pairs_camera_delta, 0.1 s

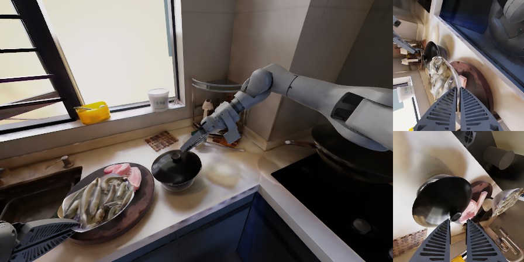R -40 68 636, -74 62 25, -36 -6 -93, 36. L -309 238 392, 30 17 94, -30 95 -8, 6. Base. Camera 582, 0 -83 -55

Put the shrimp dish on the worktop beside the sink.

R: position x=+36 y=-4 z=+33 rotation rx=+8.2 ry=+2.3 rz=-7.7 grip=+2 | L: position x=-35 y=+7 z=-14 rotation rx=+0.0 ry=-5.4 rz=-3.6 grip=-6
